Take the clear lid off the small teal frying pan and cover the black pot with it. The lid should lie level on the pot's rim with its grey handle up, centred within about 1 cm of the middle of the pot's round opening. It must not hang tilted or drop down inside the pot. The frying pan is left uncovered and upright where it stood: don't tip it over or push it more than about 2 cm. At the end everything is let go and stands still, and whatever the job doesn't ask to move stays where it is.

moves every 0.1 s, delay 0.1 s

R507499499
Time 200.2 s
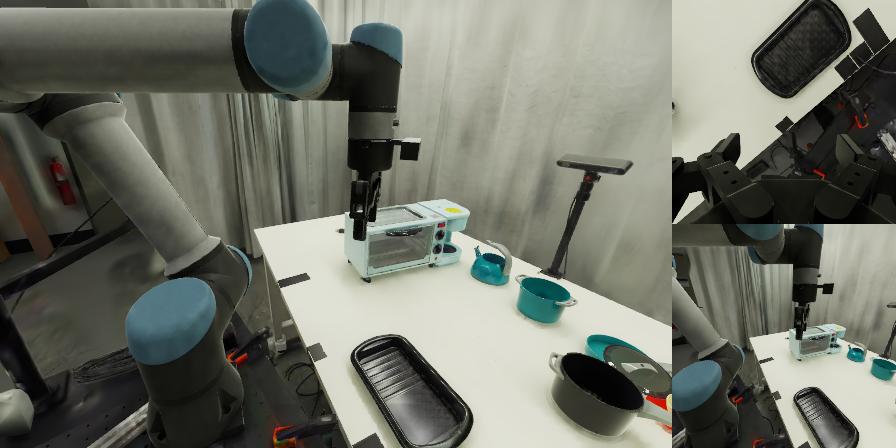C522 R513551364498600500469500405085

R525495498500500499500
R553492495500500497500
R580492492499500496500
R602497488499500495500
R617504485499500495500
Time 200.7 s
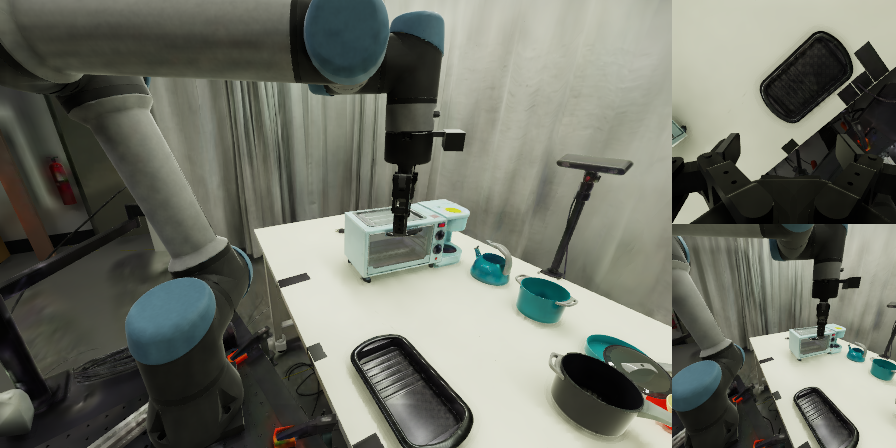C522 R534548362502600500469500405085

R625515481499500494500
R627526479499500494500
R621537477498500495500
R610543477499500495500
R591544479499500496500
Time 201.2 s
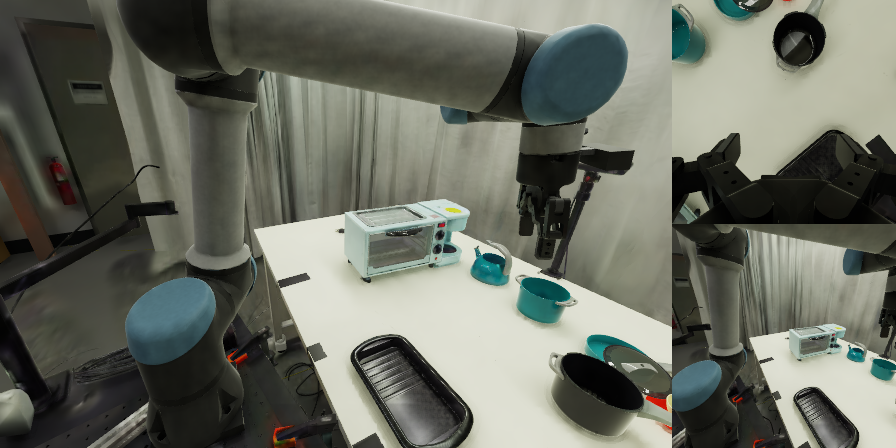C522 R595559352512599497469502405085

R569539483499500497500
R542527489
R518514494
R503505497
R499503499
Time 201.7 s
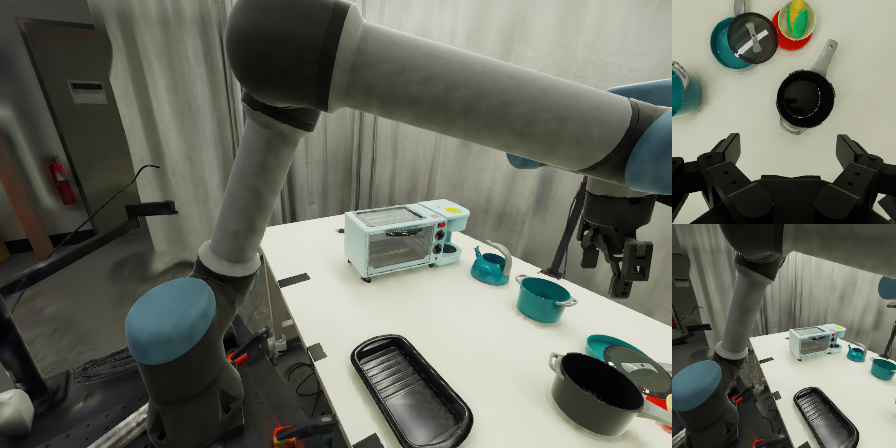C522 R614569348516599497469502405085

R499503499
R499502499
R499502499
R499502500
R499502500
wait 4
R505502500
R517508501502498501500
R533516502503495502500
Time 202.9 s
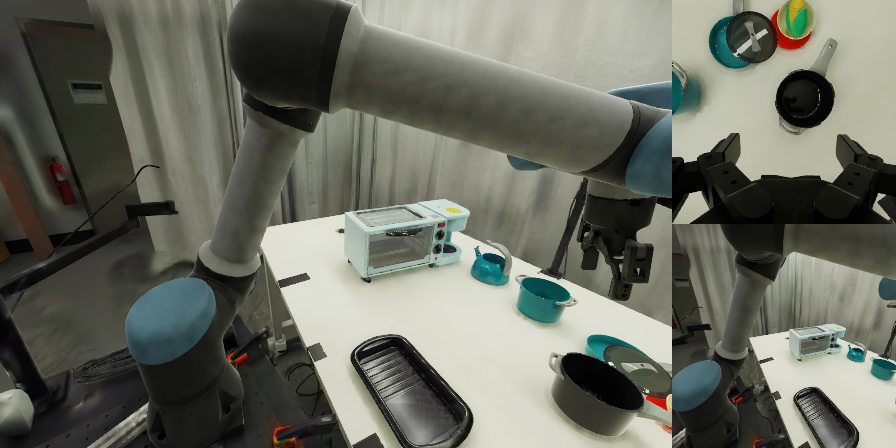C522 R615570348515599497469502405085

R548526503505492503500
R558536503506491504500
R564546504508490504500
R563554504508489504500
R559559504508489504500
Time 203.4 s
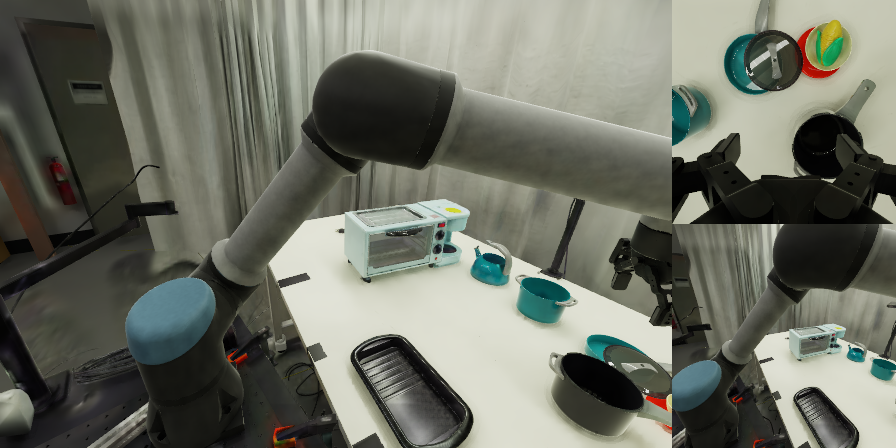C522 R638585349509599507481509402085

R551562504508489503500
R542560504508490503500
R531554504507492502500
R522543503506494502500
R513528502504496501500
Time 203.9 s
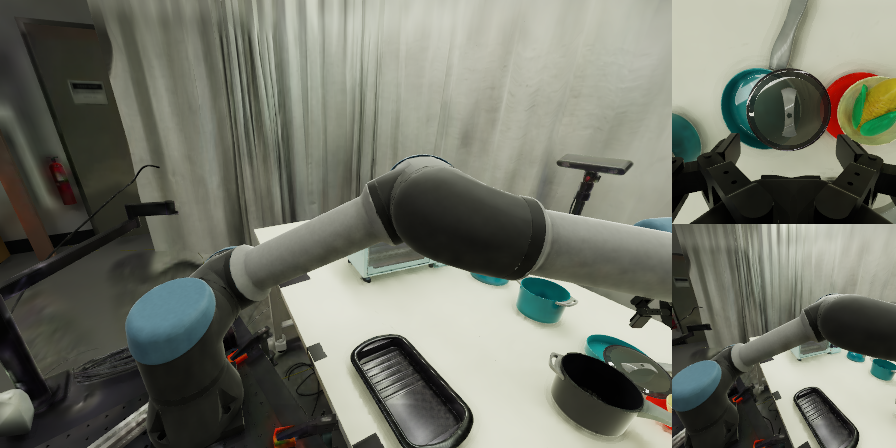C522 R658611351503598520496520402085

R506512501
R501502500
hold
hold
R501498500
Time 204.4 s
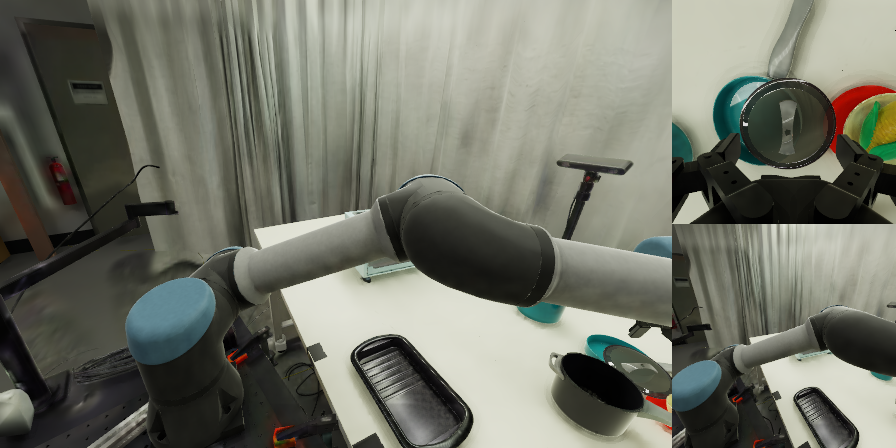C522 R660617351501597523498523403085

R501498500
R501498500
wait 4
R500503501499500500460
R500505501499500500460
R501507502499500501460
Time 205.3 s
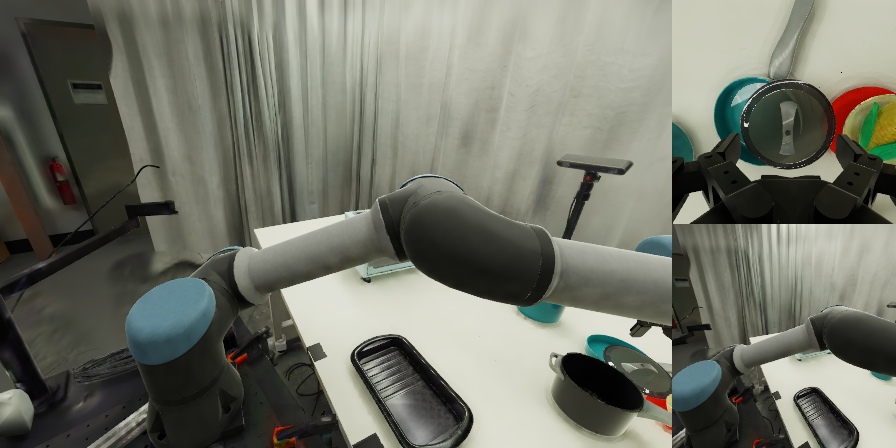C522 R661616351502597522498522403078

R500507502500500501461
R500508502500500501475
R499508502500501501487
R500507502
R499507502
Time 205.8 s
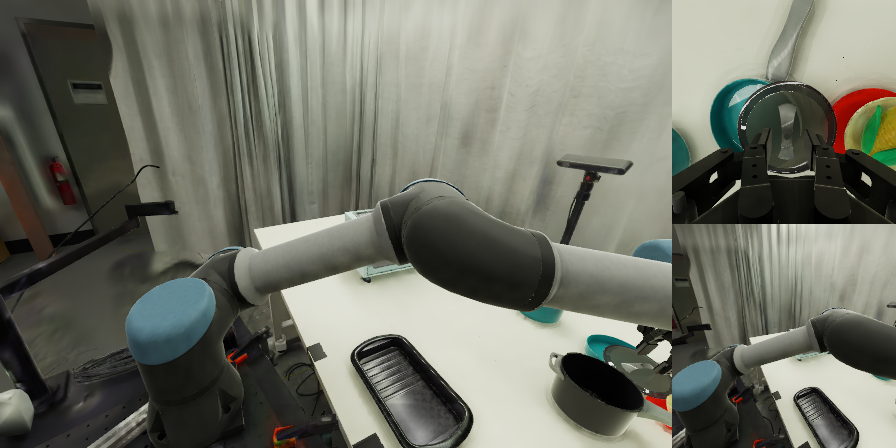C522 R661619351501598522497522402031

R499507503
R499507503
R500506503
R499506502
R499506502
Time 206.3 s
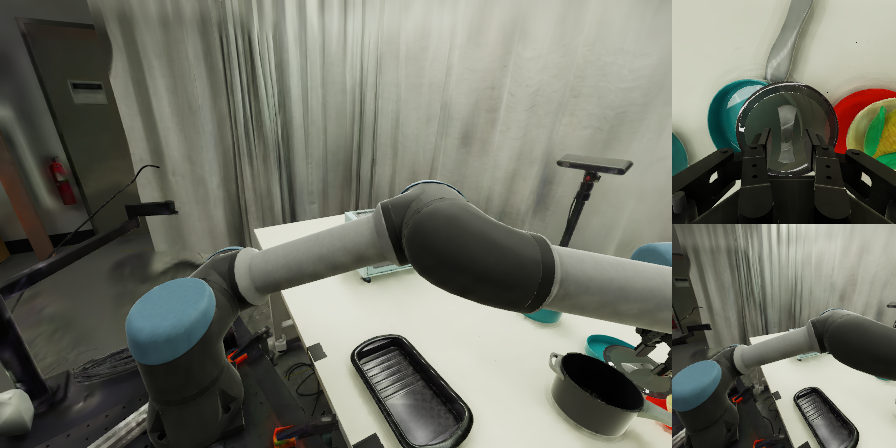C522 R661620352501598522497522402031

R499506502
R500505502
R500505503
R499505503
R499505503
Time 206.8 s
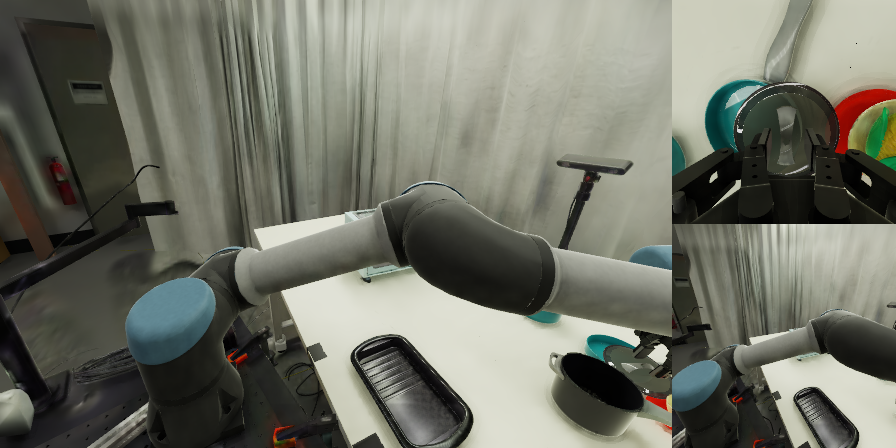C522 R661621352501598522497522402031

R499506502
R500504502
R500505502
R500505503
R499505503
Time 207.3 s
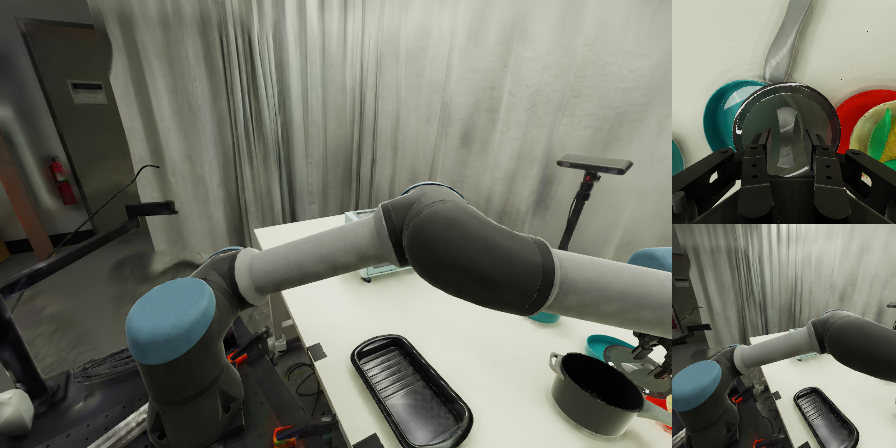C522 R661623352501598522497522402031

R499504502
R499503502499500500469
R500501502499500500469
R500501502500500500470
R500500501500500500484
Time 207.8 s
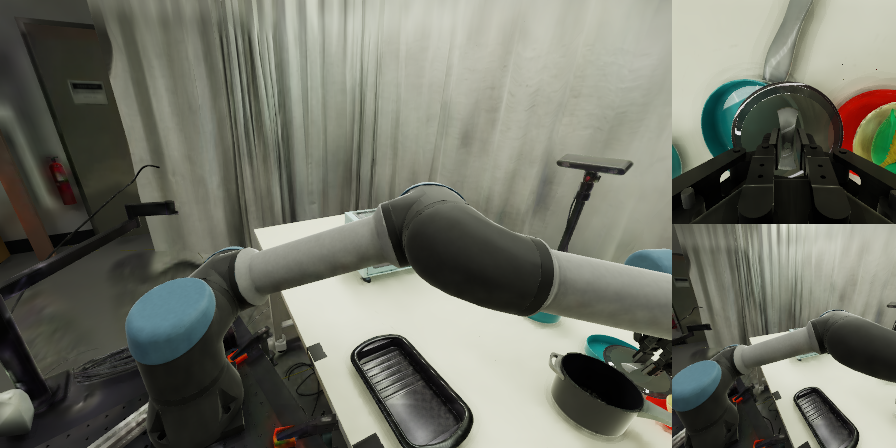C522 R661623353501598522497522402012

R500501500500500500488
R500500499500500500488
R500500500500500500488
hold
hold
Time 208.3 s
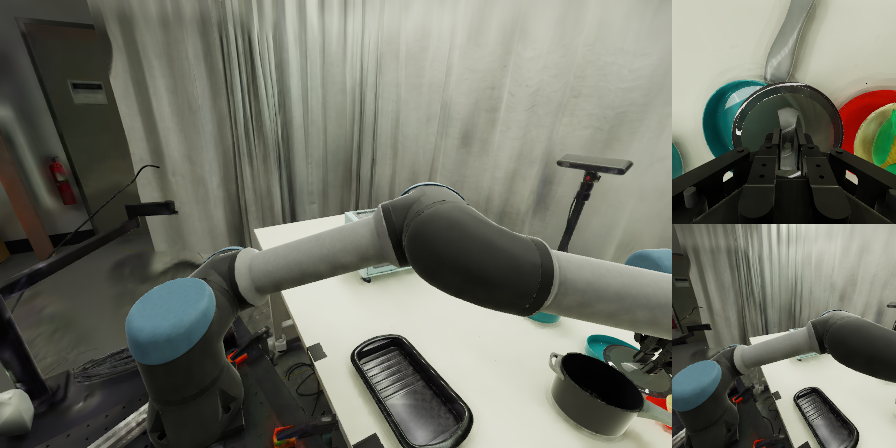C522 R661623353501598522497522402012

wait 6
R499493500
R499486501
R499475503495500500490
R500468504489500500490
R500459505483500500490
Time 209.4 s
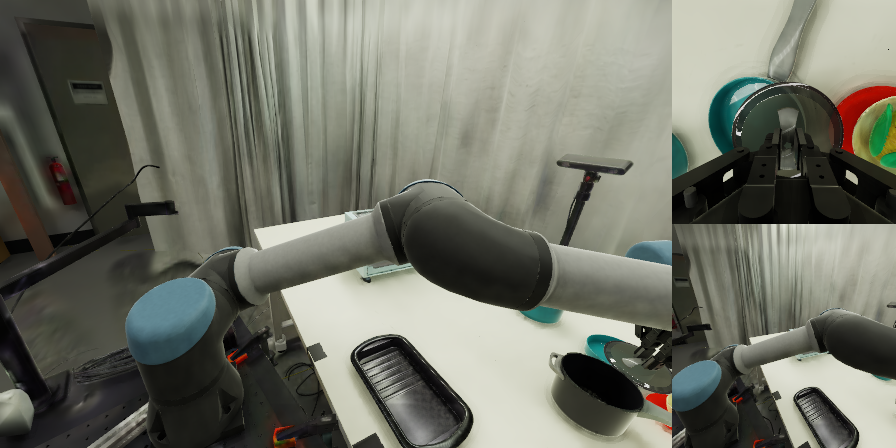C522 R660618353500599516497516401012

R501455504482500500490
R491458498488500500490
R480466493495500500490
R466469487
R461465483
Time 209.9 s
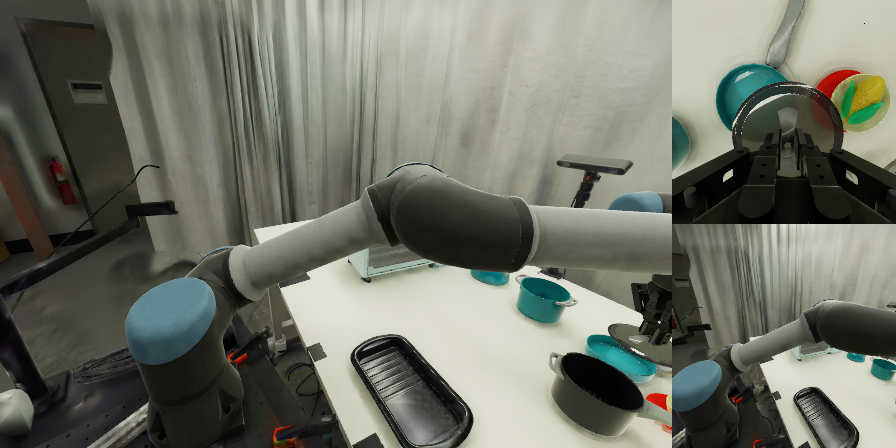C522 R654602352499600500497500400012

R473475487
R489486494
R501495499
R500497500
R501497500
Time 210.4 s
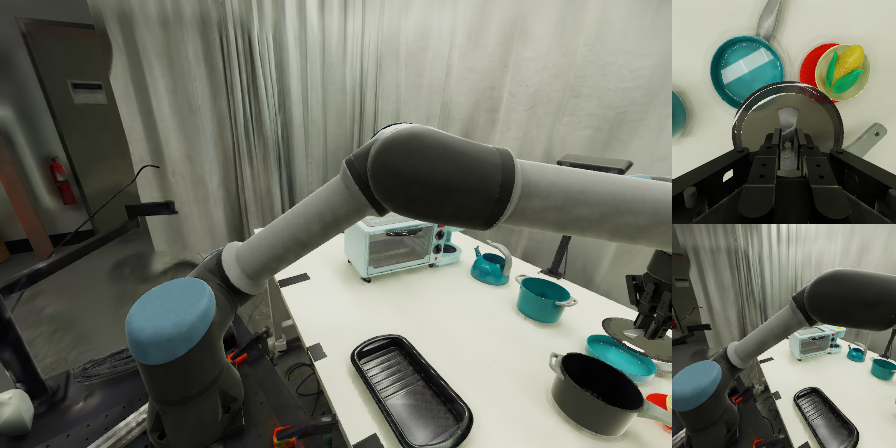C522 R647597349499600500497500400012

R501496500
R501497500
R500498500
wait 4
R496499497
R485498491
R470496484
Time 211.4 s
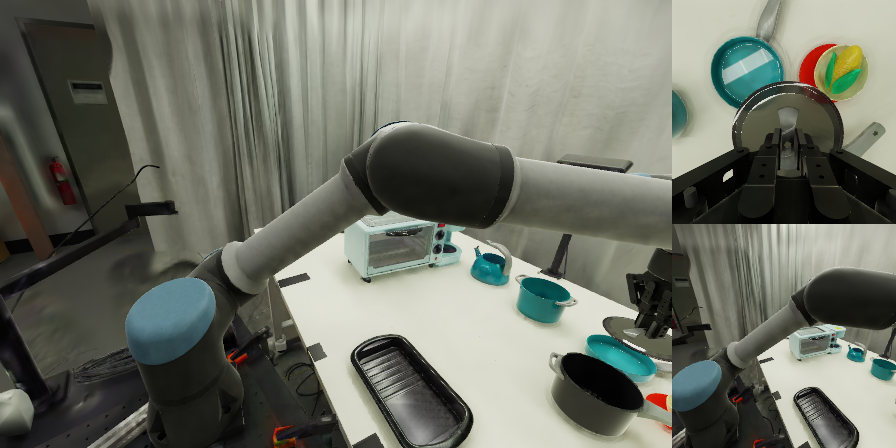C522 R645596348499600500497500400012

R457496479
R451497479
R453499482
R466499488
R484500494
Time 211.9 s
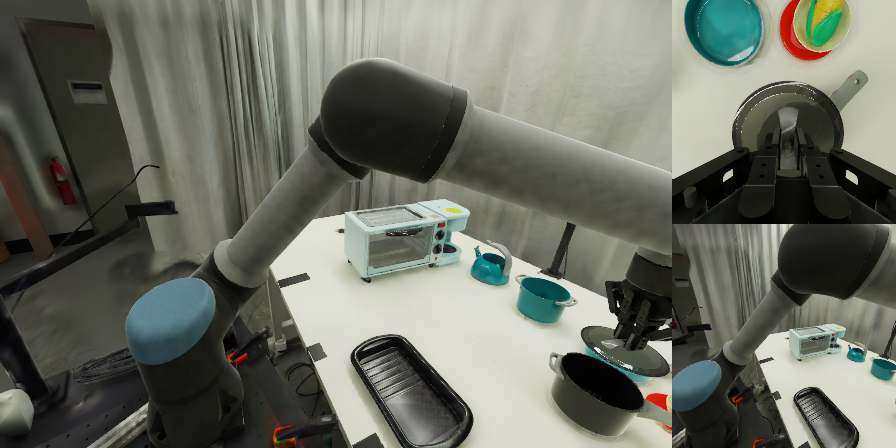C522 R626595340499600500497500400012

R496500498
hold
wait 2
R496505498
R493510496
R491512495
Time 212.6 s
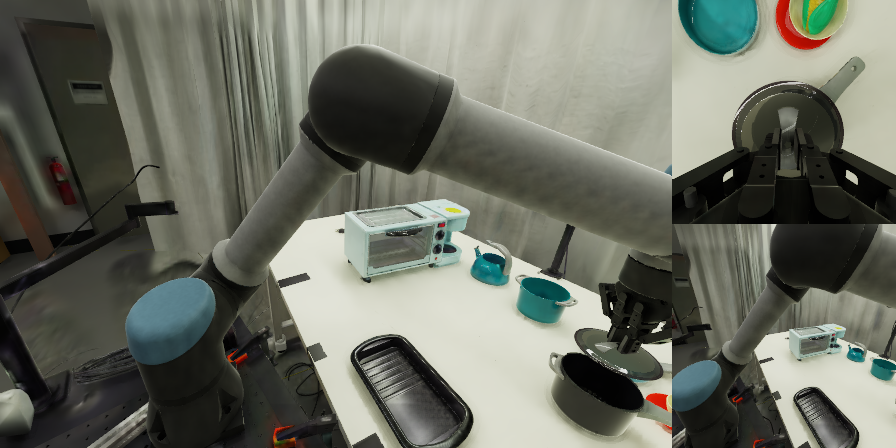C522 R623596339500600500497500400012

R492510496
R494509497
R496509498
R497510498
R497510499
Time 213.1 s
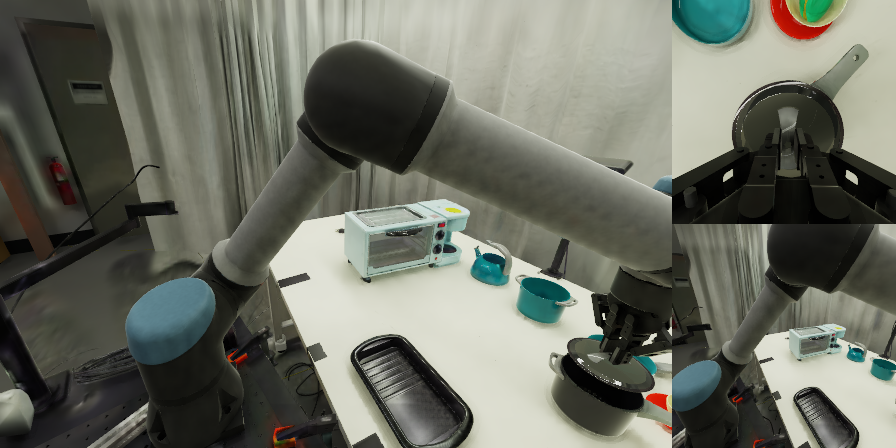C522 R621600338500600500497500400012

R498510499
R498509499
R498509499
R498510499
R499510499
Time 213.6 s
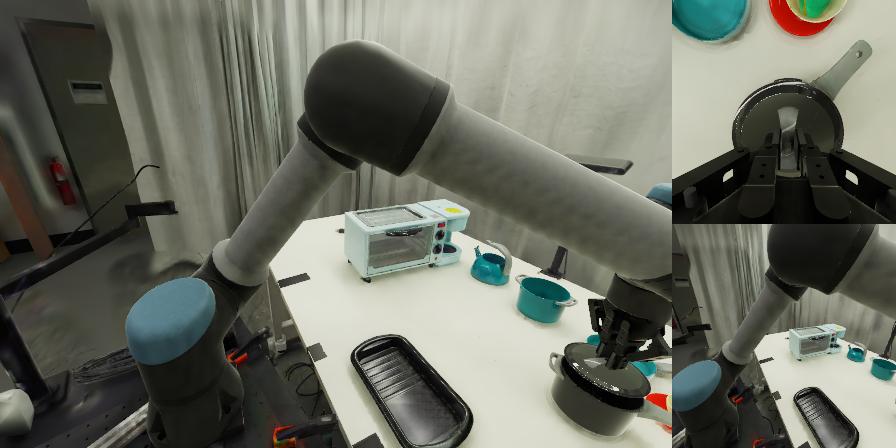C522 R620603338500600500497500400012

R499510499
R499510500
R499510500
R499510500
R499509500
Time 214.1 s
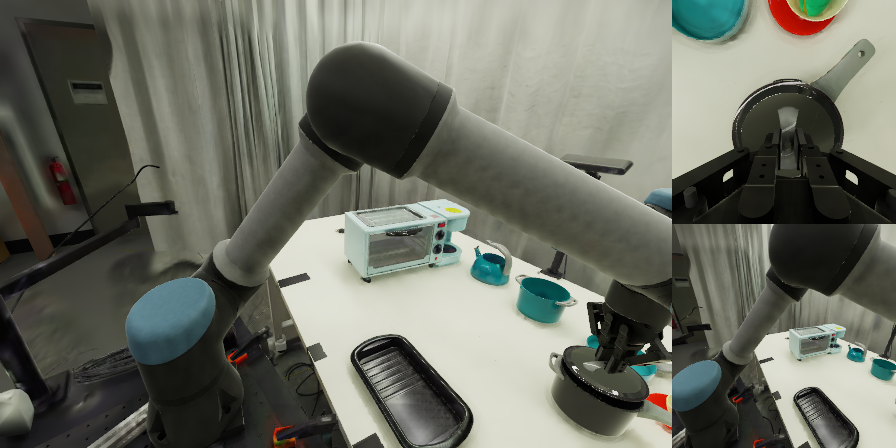C522 R620605338500600500497500400012

R499509500
R499509500
R499509500
R499509500
R498509500
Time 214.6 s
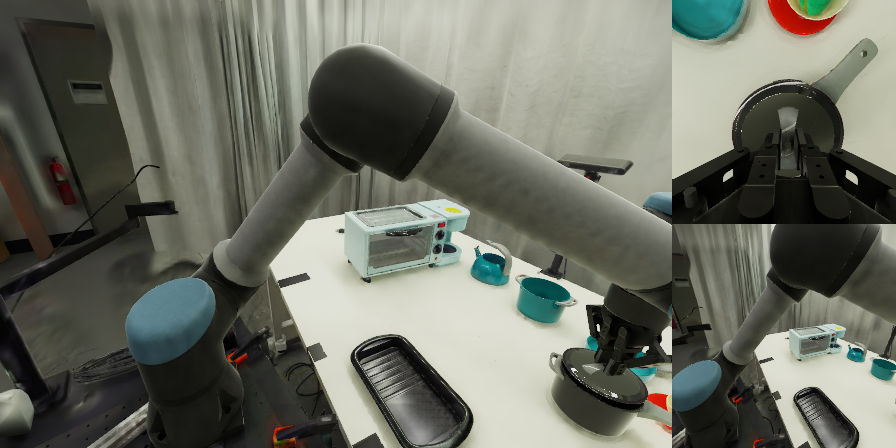C522 R620606338500600500497500400012

R498509500
R498508500
R499508500
R499508500
R499509500
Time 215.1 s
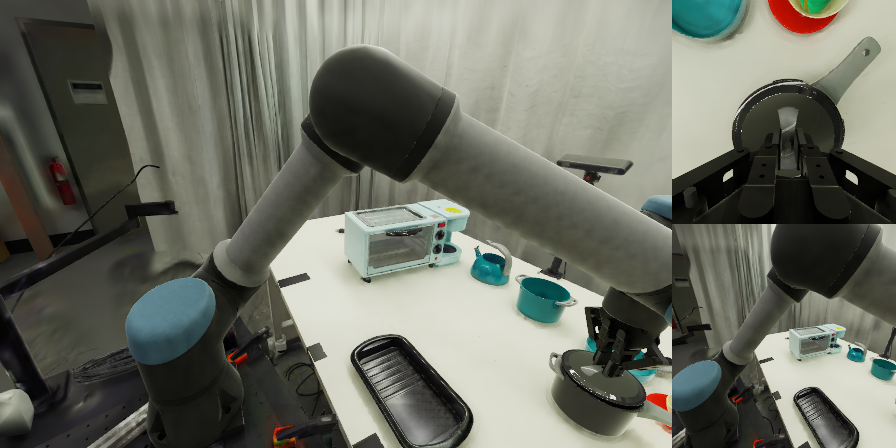C522 R620607338500600500497500400012

R499507500
R499507500
R499506500
R499506500
R499504500
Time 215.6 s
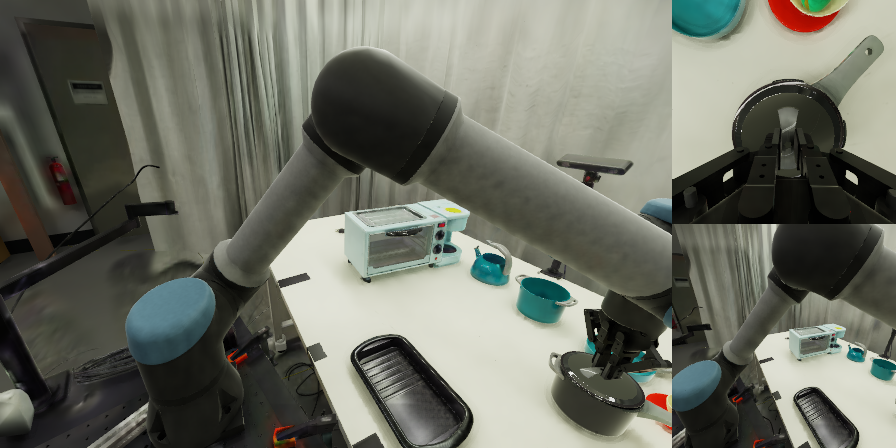C522 R620608338500600500497500400012

R499502500
hold
hold
R500501500500500500514
hold
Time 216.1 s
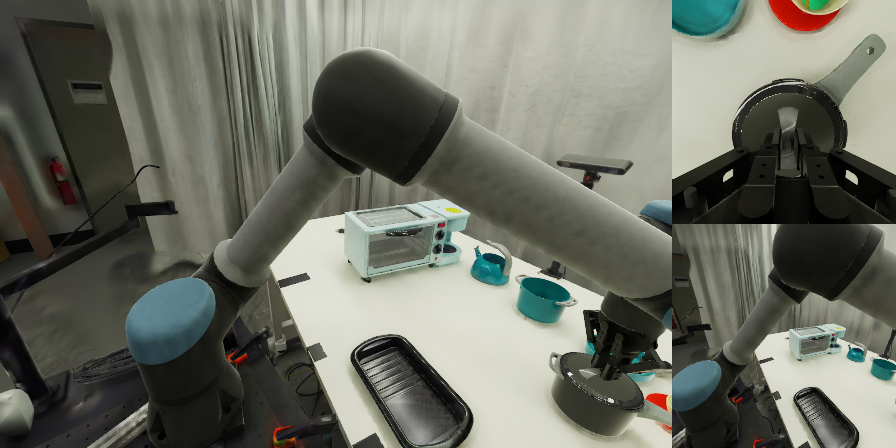C522 R620609338500600500497500400012

R500500500500500500510
hold
R500495500500500500512
R500491500500500500516
R500477500500500500540
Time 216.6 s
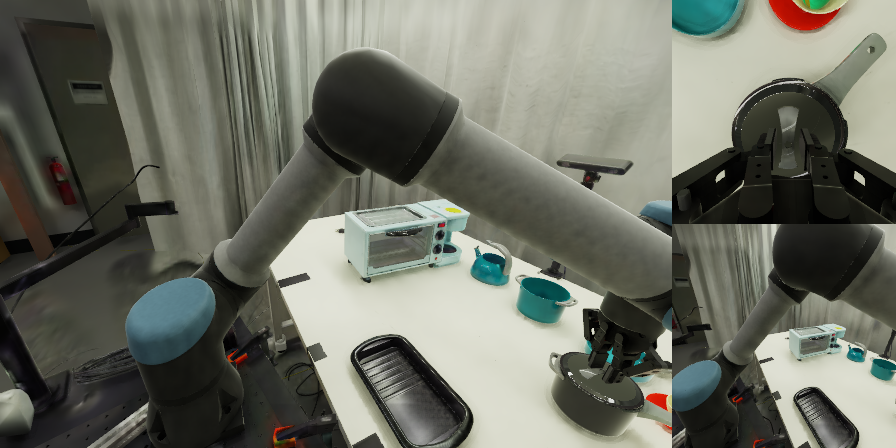C522 R620609338499600500497500400028

R501464499500500499540
R502451499500500499540
R502446500500500499536
R502461500500500499525
R502479500500500498513
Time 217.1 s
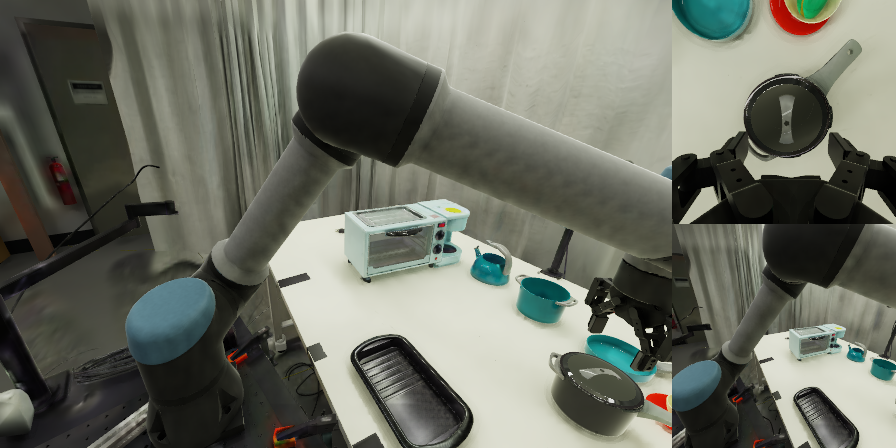C522 R620592337498600500497500400083

R502493500
R501493501
R501493501
R501493501
R501495500
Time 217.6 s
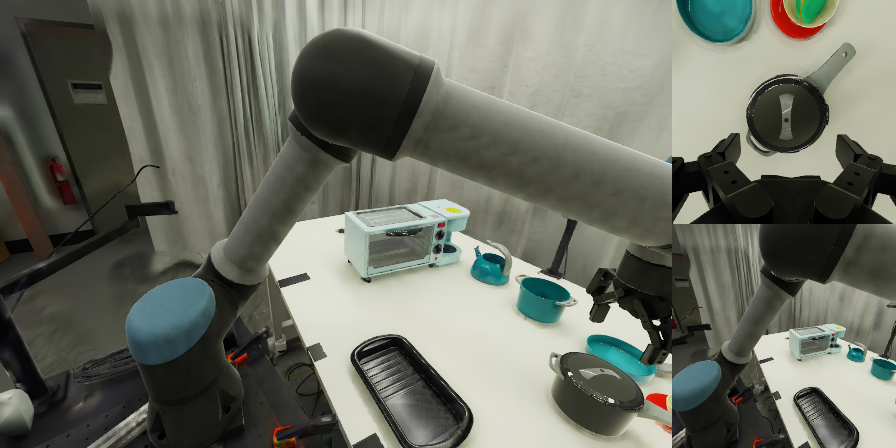C522 R620591337500600500497500400085

R501497500
R501498501
hold
hold
hold
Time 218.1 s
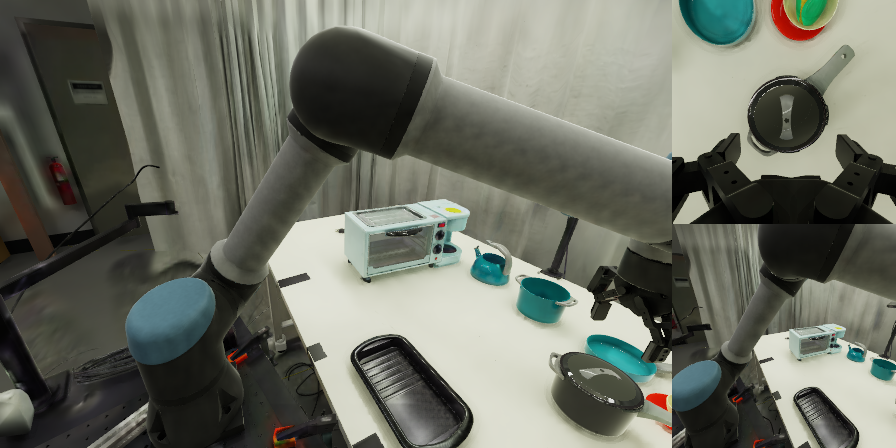C522 R620591338500600500497500400085

hold
hold
hold
hold
hold
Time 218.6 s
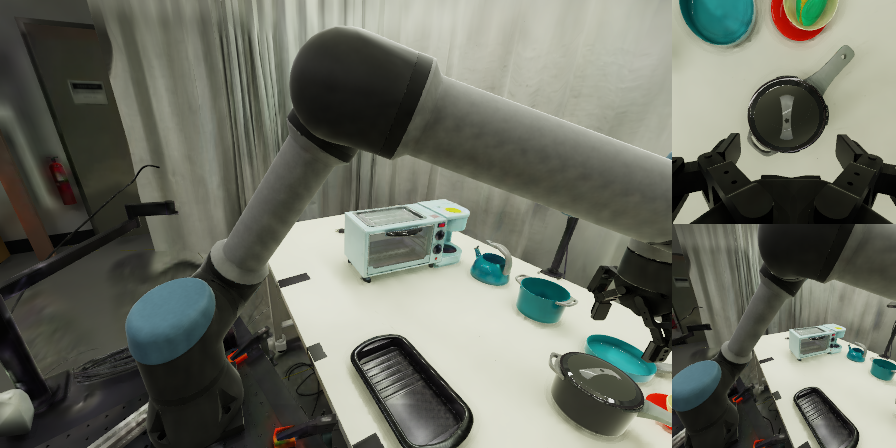C522 R620591338500600500497500400085

hold
hold
hold
hold
hold
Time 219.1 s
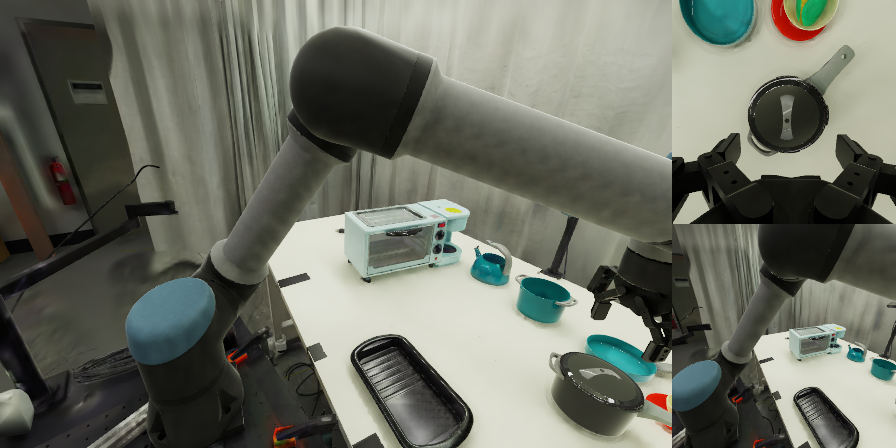C522 R620590338500600500497500400085

done
